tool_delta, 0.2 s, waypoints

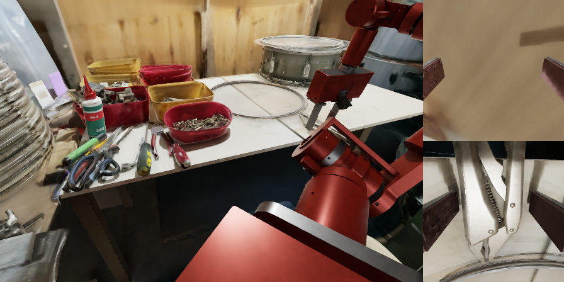R 337 310 555, -9 99 10, -93 -5 -36, 68. L -493 234 -291, 2 100 1, -59 2 -81, 94. Base. Head -54 34. Camera 329, 0 56 83, 100 0 0

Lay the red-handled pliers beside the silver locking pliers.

R498500497500500500501 L500500500500500500500 B500500500 E500500
